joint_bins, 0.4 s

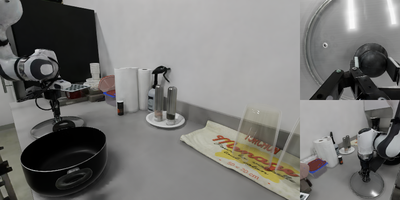R joints 20 29 7 -134 -16 162 49, 436 253 54, -1 0 -100, 12 99 0, 47. Camera 269 -611 402, 66 68 -31, 72 -69 2

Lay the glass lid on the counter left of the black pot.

126 128 130 128 126 128 130 18
